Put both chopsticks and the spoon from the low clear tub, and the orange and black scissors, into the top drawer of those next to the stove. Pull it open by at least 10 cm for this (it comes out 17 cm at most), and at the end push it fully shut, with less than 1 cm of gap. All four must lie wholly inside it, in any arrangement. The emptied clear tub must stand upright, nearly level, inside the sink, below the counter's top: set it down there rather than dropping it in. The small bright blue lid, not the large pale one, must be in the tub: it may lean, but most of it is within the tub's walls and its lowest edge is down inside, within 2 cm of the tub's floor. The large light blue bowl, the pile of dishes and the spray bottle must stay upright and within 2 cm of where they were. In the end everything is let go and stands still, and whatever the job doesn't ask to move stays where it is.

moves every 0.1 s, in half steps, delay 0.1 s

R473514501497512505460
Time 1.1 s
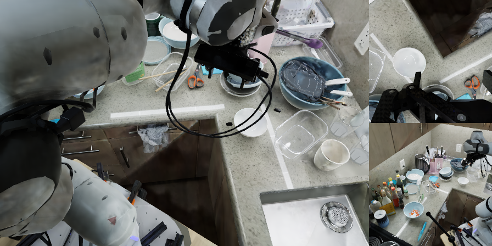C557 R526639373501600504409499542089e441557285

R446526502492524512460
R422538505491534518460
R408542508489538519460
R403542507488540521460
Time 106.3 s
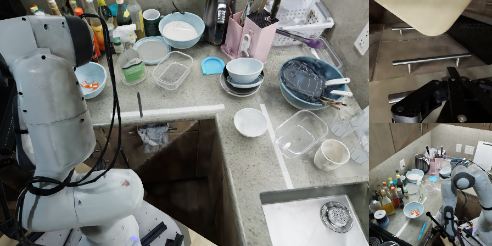C557 R377743378474595515404476485000e424586353

R502480547509504501500
R502480544509504501500
R500482539507504500500
R500482532507502500500
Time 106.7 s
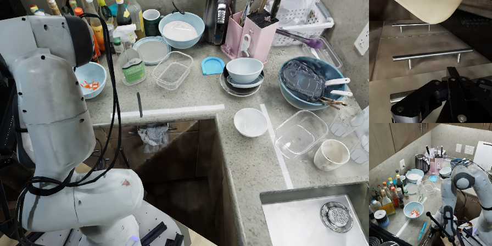C557 R377743381474595517404476486000e424586353

R501484527507502500500
R500484524507502500500
R500484524507502500500
R500484524
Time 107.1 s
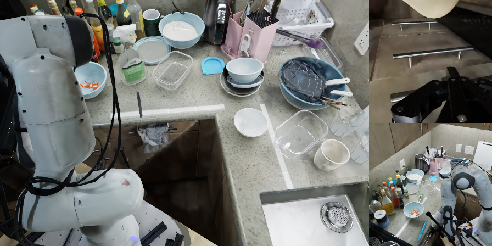C557 R377743381474595517404476486000e424586353

R501486520
R500486514
R501490506
R501492503
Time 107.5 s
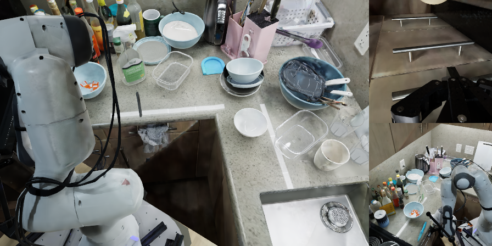C557 R377742384474595519404476487000e423586352

R501492503
R501492503
R501492503
R501492503
R499494504
R499496504
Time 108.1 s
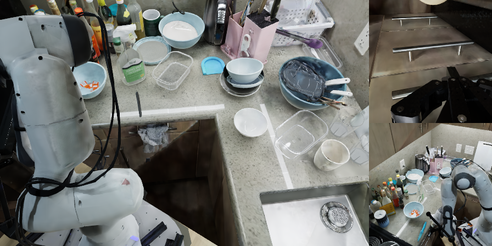C557 R377741384474595520404477486000e423586352

R499498504
R499498504
R499500504
R501500506
R499500504
R499500504
R501500506
R501500506
R514486483489500495500
R530474460481498489500
R553440449472500484500
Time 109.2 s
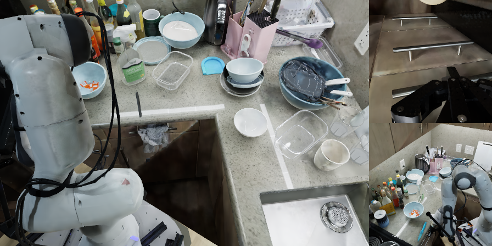C557 R378740383475595519404477486000e424583349

R571412437466502479500
R586388433462504477500
R594376431463508475500
R596370444471508478500
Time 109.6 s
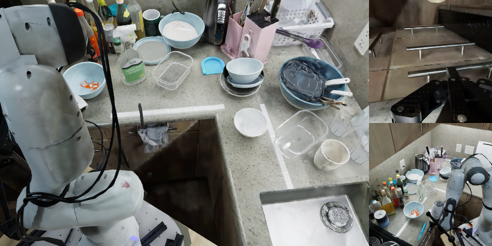C557 R384727383482598507402483490000e429570333

R593370454479510481500
R588374470486508486500
R585380485491508489500
R586404497492506490500
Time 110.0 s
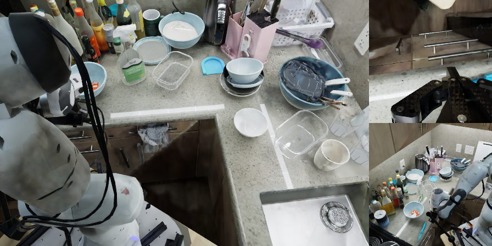C557 R395704384489599502401489497000e432559306

R587426510491506492500
R586456519490506493500
R583482527489504495500
R583506534489502495500
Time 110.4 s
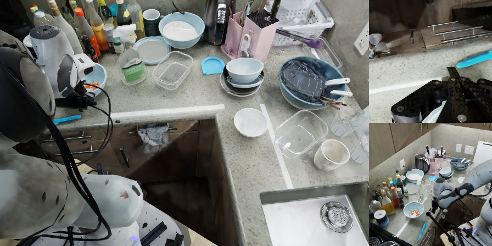C557 R408687390492599506400491503000e433558290

R582520536487502494500
R580530539487502494500
R578538542486500496500
R575544546485500497500
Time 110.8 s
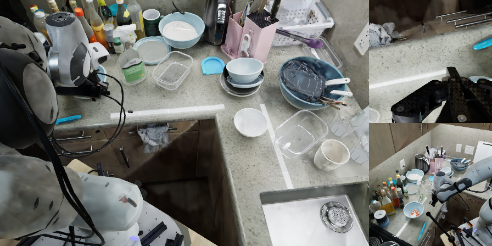C557 R420684399494599508400493507000e434558293

R574546547485500497500
R575548550485500497500
R574548552487500498500
R574548552487502498500
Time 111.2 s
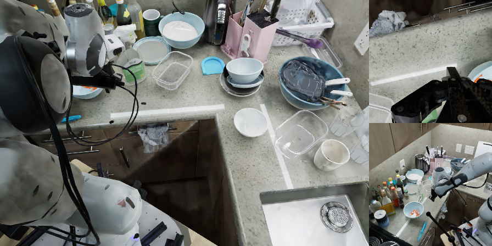C557 R429683406495599509401495509000e436558299

R574548552487502498500
R573550553487500498500
R571550552486500500500
R571552552486500500500
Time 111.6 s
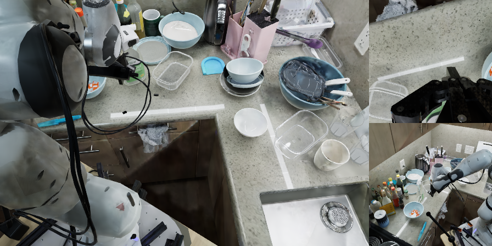C557 R440683416497599510401495513000e439558307

R572554551486502500500
R574554552486502500500
R574556552486500500500
R574556552486500500500
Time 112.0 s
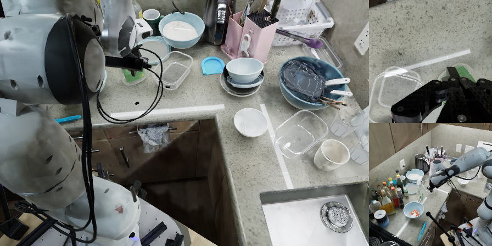C557 R451682426498599512401496516000e443560315

R574558552486500500500
R574558552486502500500
R574560552486502500500
R574560552487502501500
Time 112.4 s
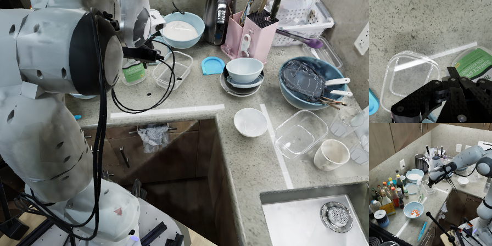C557 R463681436499599513402497519000e449563323

R573562553487502501500e542548588
R574564552487502501500e539552589
R573564553486500500500
R568568553486500500500
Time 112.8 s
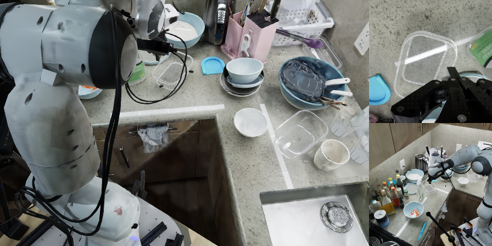C557 R473681445500599514403497522000e452566329

R567570555486500500500
R571574552486502500500
R575576550486502500500
R579580548486502500536
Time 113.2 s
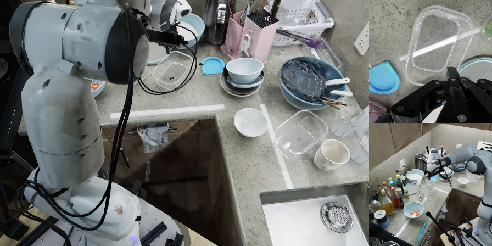C557 R483680454501599515403497525000e456571336

R583584546486500500536
R586588544487500498533
R588590542488502499524
R590594539487502501514
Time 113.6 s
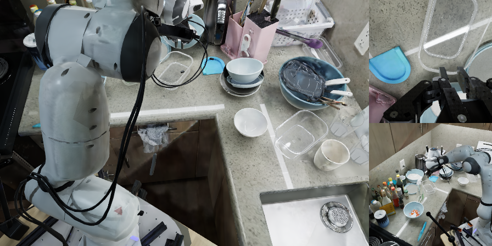C557 R494681462502599516404498528027e460577343

R589596536487502501505
R565592522486500500500
R560594518487500501500
R553592514487500501500
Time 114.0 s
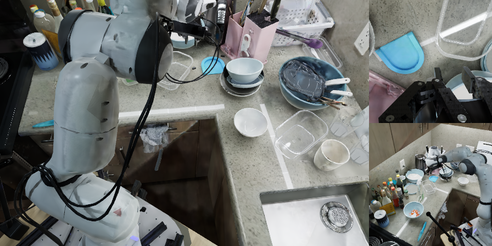C557 R505683469504598517405498530036e465584349

R553592511487500501500
R541588503484500502500
R539590500484498502500
R534588499484498502500
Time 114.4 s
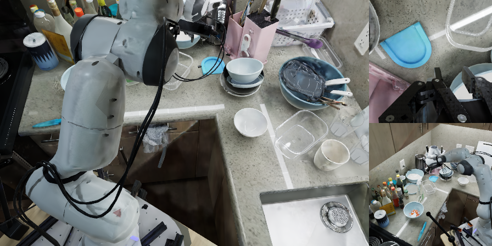C557 R511684473504598517405498532036e468589352

R534588496486498503500
R533588493486498503500
R530588491486500503500
R528588490486500503500
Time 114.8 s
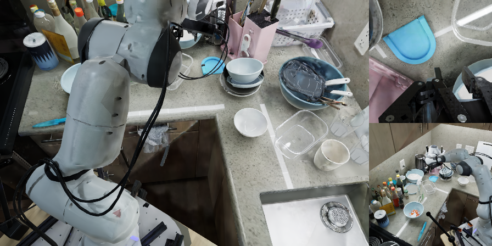C557 R515685475504598518405499532036e469593355

R527588489486498503500
R525588488486498503500
R520588485486498503500
R515586481484498502500
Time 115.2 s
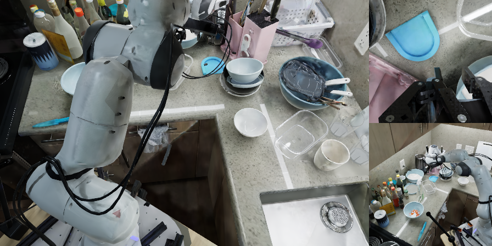C557 R518685477505598518406499533036e470596356

R512586479484498502500
R508584477484498502500
R508584477484498502500
R508584477484498502500
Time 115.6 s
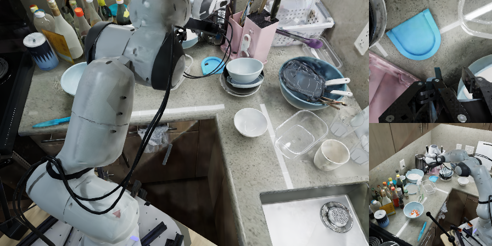C557 R518686477505598517406499533036e471597357

R508578481487498501500
R506564487492500502500
R503542492
R499518497
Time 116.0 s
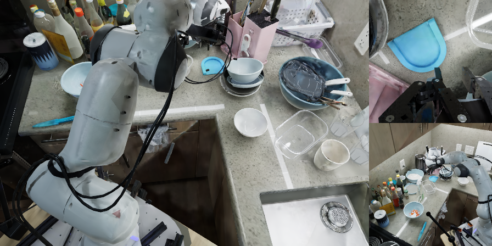C557 R519695474504599512405500532036e472601358

hold
R497490501
R496490499
R493494496
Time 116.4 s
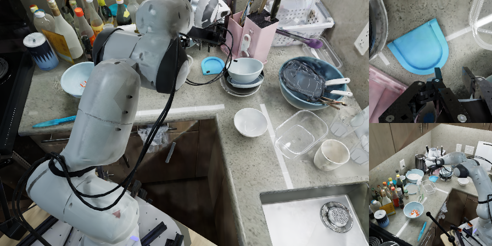C557 R520697475504599512405500532036e473603359

R494498494
R494498494
R496498492
R497498493
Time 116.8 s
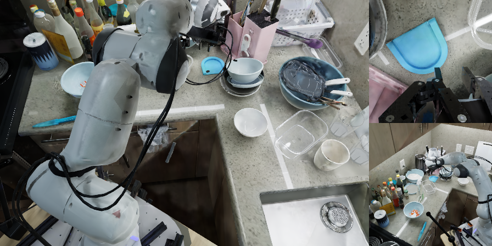C557 R520696475504599512405500532036e472602359

R497498493
R497498493
R497500493
R497500493
R498500496
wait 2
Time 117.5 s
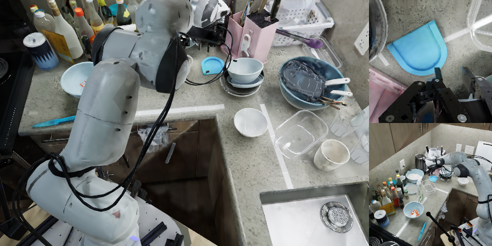C557 R519696474504599511405500532036e472602359

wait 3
R503526507
R502550511500498500500
R503574517
R506590523
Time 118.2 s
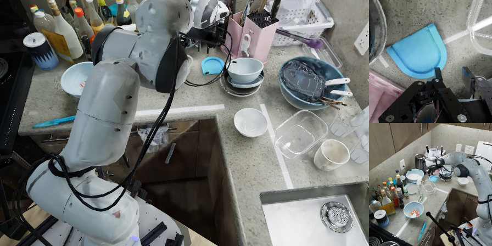C557 R519699473503599510405500532036e473602359

R508590524
R508580527
R510556528
R510538528
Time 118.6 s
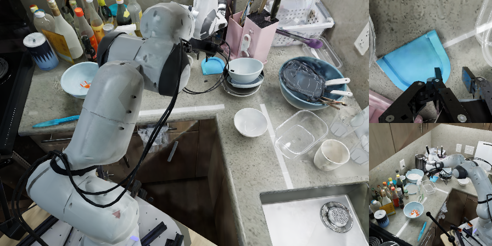C557 R518710473502600509405499532036e474607361

R510526528
R509522526
R509524526
R508526524
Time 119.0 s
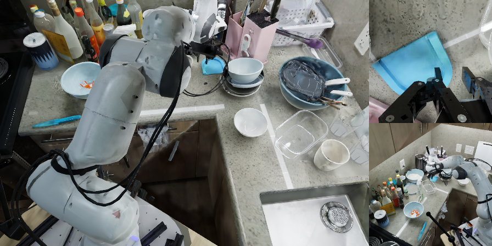C557 R518713473502600510405499532036e474609362

R508524524
R509522523
R509520523
R509520523
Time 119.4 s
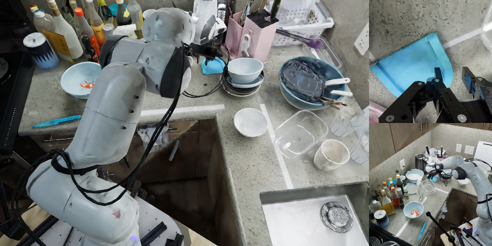C557 R518715473502600510405499532036e474610362

R509518523502498497464
R509516523502498497464
R509514523502498497468
R509512523504498498477
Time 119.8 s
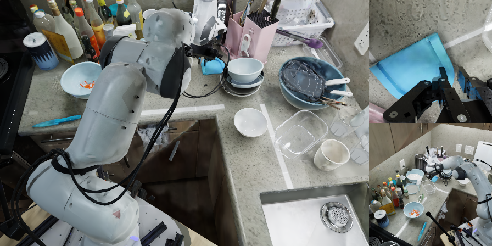C557 R518716473502600509405499532018e474610362

R507512522504498498487
R507512522501498498489
R505512518501498498489
R504512512501498498489
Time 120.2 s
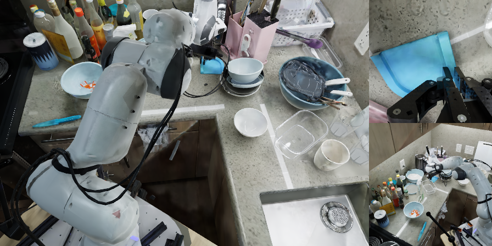C557 R519716475503599511405499532012e474612363

R502512501
R501512496
R501512496
R501512496
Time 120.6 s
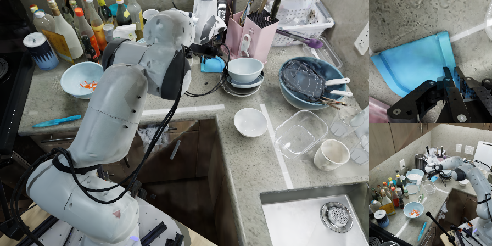C557 R519716477504599512405500532012e474613363

R493486503
R484460509
R478432512
R472404513
R466380504
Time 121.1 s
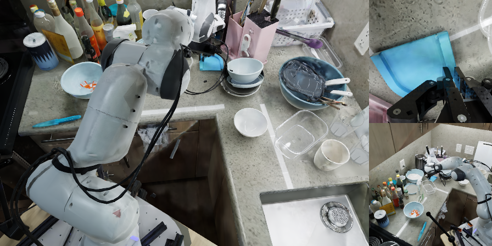C557 R517713479504599512405500530012e473613363

R461362493
R470388484
R478422478496504502490
R488456475496504502490
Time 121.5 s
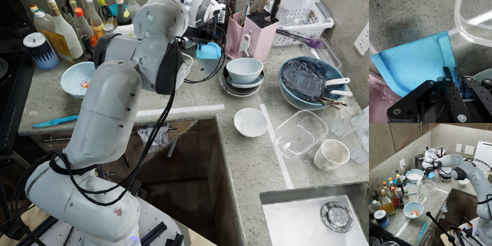C557 R513699482504599513404500529012e471609363

R492478473496504502490
R492484473496504502490
R492482476496504502490
R494480477
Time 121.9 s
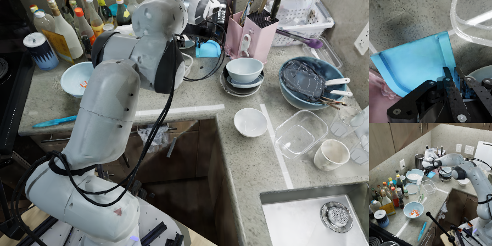C557 R513697481504599512405500530012e470607362

R495484479
R495490482
R495500489
R496506495
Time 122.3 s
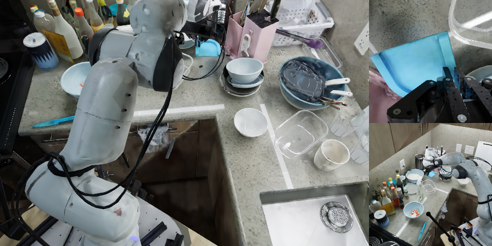C557 R512694479504599511405500531012e470604361

R497508501
R499506504
R500502507
R502500508
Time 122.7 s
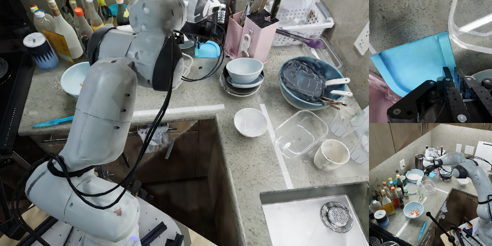C557 R512695478503599510405500531012e470603360

R502500508
R502500508
R502500508
R502500508
R502500508
R484500494502484501490
R467500480500470500490
R452502463500456500490
R445500446500450500490
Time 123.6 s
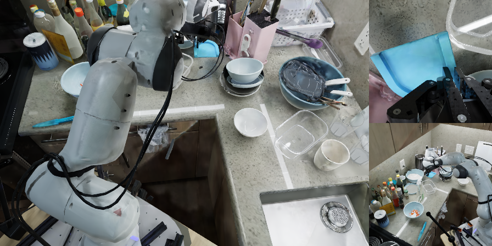C557 R509695478502599511402499522012e470601359

R442496435498446499490
R443494428498444496490
R443494423498444496490
R443494421498444496490
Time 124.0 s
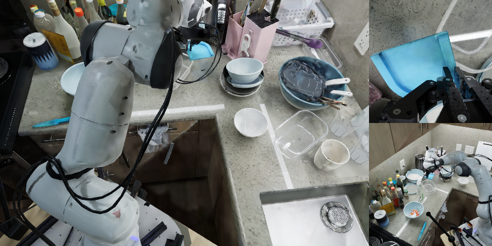C557 R501696474498599512400498500012e469595356

R445496420499442494490
R445498420499442494490
R447500421499442494490
R449500422499444494490
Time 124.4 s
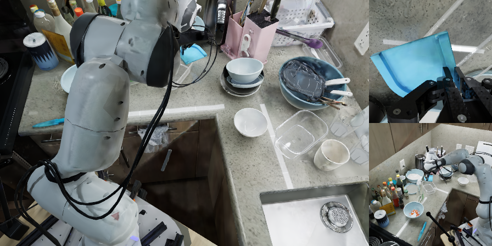C557 R492696467495599511404498473012e468588351

R466500436500458493490
R471498439500462493490
R475498444500464493490
R475500447501464496490
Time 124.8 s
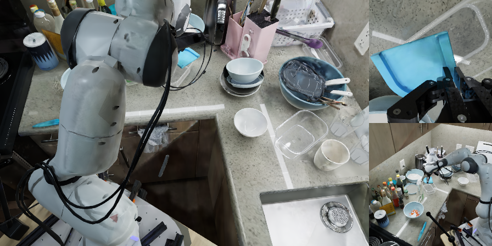C557 R485696460493599510411498454012e467583347

R483498457501472496490
R488498461501476496490
R488498463502478494490
R489498466502478494490
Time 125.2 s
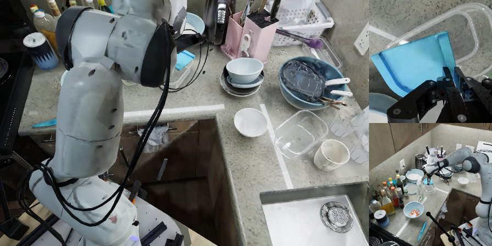C557 R482697456492599509418498443012e466581345

R489498466501478496490
R491498467501480496490
R491498467501480496490
R494498469502482494490
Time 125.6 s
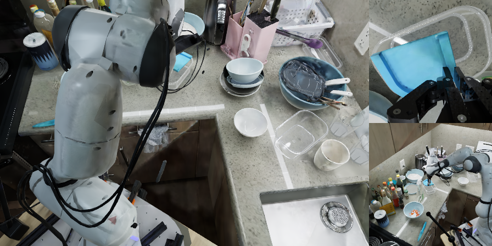C557 R479697454491599508422498437012e466580343

R496496473502486494490
R501496477502490494490
R503496481501492496490
R507496483501492496490
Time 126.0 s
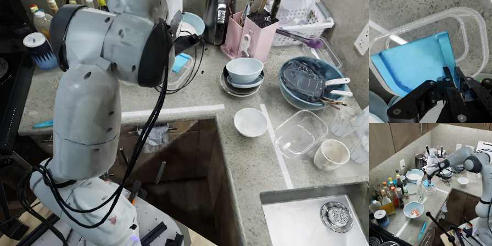C557 R478697453491599508425499434012e466579343

R507496483501494496490
R507496483501494496490
R506496484501496496490
R502496489
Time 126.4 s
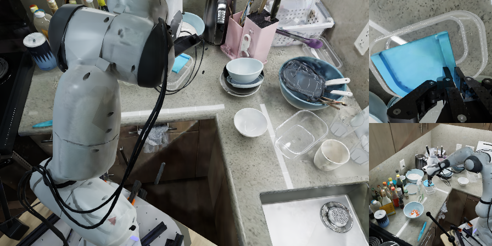C557 R478697452492599508426499433012e465578342

R502498494
hold
hold
hold
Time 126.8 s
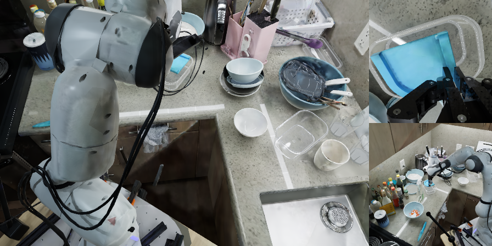C557 R479696450493599508427500432012e465577341

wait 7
R500520507
R501540513
R501560513
R501572513
R501558513
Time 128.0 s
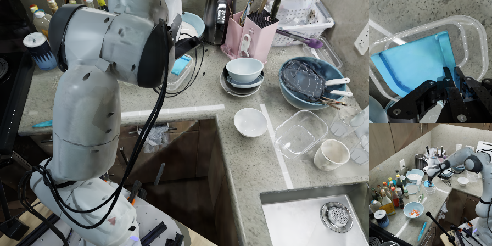C557 R479700451493599508427501432012e466578342

R502552511
R503542509
R503536509
R503534509
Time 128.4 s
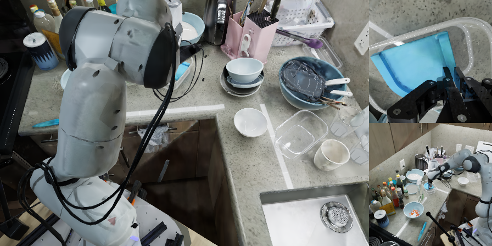C557 R478708451492599508427500431012e468582345

R503530507
R503524507
R503524507
R503524507
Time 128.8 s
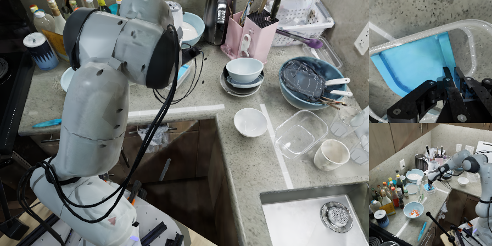C557 R478711451492599508427500431012e469583346

R501522506
R501522506
R501522506
R501518506499502497516
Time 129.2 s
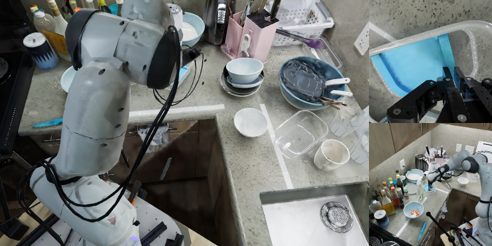C557 R478713450492599509428500431012e469584347

R504514505499502497516
R504512505499504497515
R502510504498504499506
R502510504
